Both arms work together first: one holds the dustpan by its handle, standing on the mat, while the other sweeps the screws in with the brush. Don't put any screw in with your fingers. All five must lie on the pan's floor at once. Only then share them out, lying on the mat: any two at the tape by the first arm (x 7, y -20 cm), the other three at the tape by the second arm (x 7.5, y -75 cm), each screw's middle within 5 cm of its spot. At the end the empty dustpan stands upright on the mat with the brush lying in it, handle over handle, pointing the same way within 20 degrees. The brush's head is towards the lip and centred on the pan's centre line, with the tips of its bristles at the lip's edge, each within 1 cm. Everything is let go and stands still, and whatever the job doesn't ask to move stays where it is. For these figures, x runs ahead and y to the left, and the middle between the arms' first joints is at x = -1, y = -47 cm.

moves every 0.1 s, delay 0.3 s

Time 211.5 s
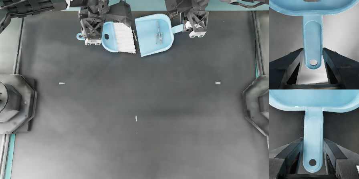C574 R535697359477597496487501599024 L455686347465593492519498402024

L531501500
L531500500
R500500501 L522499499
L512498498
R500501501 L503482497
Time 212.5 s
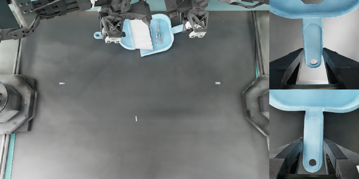C574 R536697359478597496487501599024 L468684349463592490519498402024

R500480500 L461474494
R498468502 L457482494
R491472494502493502490 L459494500501507497490
R486481484502485503490 L463504505501515495490
R480490475501479503490 L467510508501519494490
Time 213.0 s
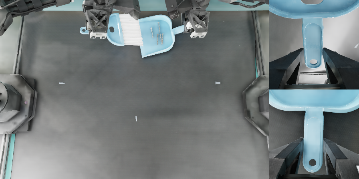C574 R537696358479598494486503599024 L458674346464593492518498402024

R476492470501477503490 L470512509501520494490
R475493469500478503490 L472512510501519494490
R475495468500478503490 L474513510501519494490
R474496469500479503490 L476513509500519495490
R472496470500479503490 L479513508500519495490
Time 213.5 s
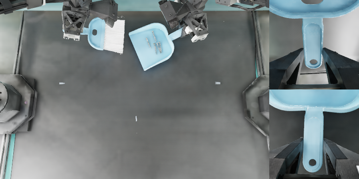C574 R530692348479597488459502591024 L442678349471596500491498400024

R471498470499480502490 L482512507499518496490
R471498470499481501490 L484512506499517496490
R472498472499483501490 L486511505499514496490
R475498475499486501490 L489509504499512496490
R479498480500489502490 L491507502499510497490
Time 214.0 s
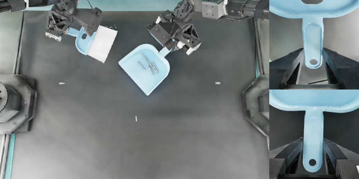C574 R521692335482597482434502575024 L435684353478597506465498406024

R486496488500493502490 L494504500499506499490
R488496491500494502490 L495503499499505499490
R489496492500495501490 L496503499499505499490
R489496493500495501490 L495503498499504499490
R489496491500495501490 L496503498499504499490
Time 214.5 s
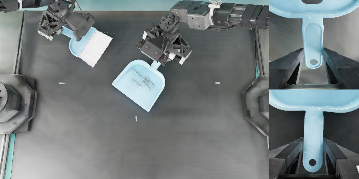C574 R514692325485596478422502562024 L431687355483598508451499413024

R490496492500496501490 L496502499500504499490
R491497493500496501490 L496502498499503499490
R490497494500496501490 L496502498499503499490
R491496494500496501490 L496502498499503500490
R493495496 L497501498
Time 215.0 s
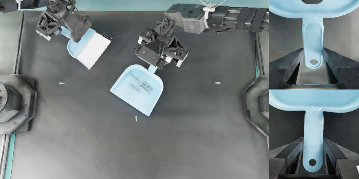C574 R511692322486596476418502557024 L430689355485599508446499416024

R495496498 L498500498
R496496500 L497500498
R496496500 L497500497
R496496500 L498500498
R497497499
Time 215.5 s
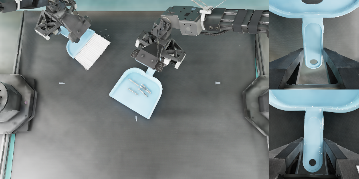C574 R510692320487596475416503554024 L430689355486599508443499418024

R498499499
R499498499
R499498500
hold
hold
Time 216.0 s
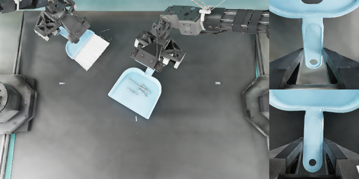C574 R509692320487596476416502553024 L429689355486599508443498418024

hold
R500504501 L499509500501500498490
R500507501501501500490 L499516500502500496490
R500509501 L500519500503500495490
R501511499501500499490 L500517500502500497490
R503513498 L501515500
R504513498 L500514500499500501490
R505513498 L499514500498499502490
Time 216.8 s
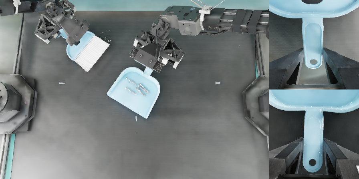C574 R508693321485596477416500554024 L429694355491599511443504418024

R505513498 L499513500497499502490
R506513498 L500512500498499502490
R505513498 L501512501498499502490
R505511497 L502508501
R505509497 L502505503
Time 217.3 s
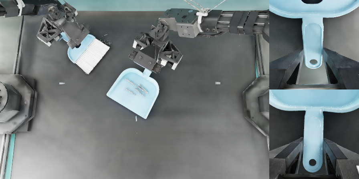C574 R507695321485596477416499554024 L429698354489599508443501418024

R505507497 L503503503
R506507498 L503502503
R505506497 L503502502
R505505498 L503502503
R503503499 L503501503
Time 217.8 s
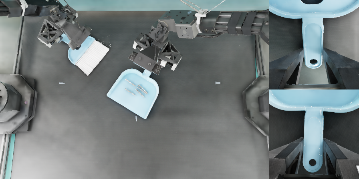C574 R508697321485596477416500554024 L428700354488599507443499418024

L503501502
L502500501
hold
hold
hold
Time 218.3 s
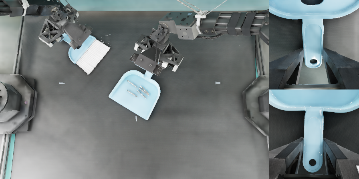C574 R509698320486596477416501554024 L429701355488599507443499418024

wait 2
R500499500500500499514 L500500499500500500514
R500500500500500499514 L500500500500500500514
R499499500500500500512 L500500500500500500512
R498499501
R498499501
R498499501
hold
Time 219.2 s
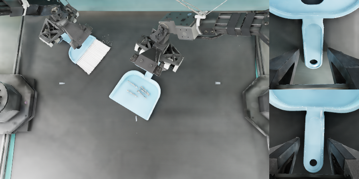C574 R509699320487596477415502553036 L429701355488599508443500418037

R499475499501499500500 L500476500505500495500
R499452498501497500500 L501452500511500490500
R496453493503489500500 L495446492510500489500
R494467490504483501500 L488456483504500492500
R496484491503485500500 L488475484500500496500
R496490490504484500500 L482488478495498499500
R495494490505481501500 L476496471490498501500
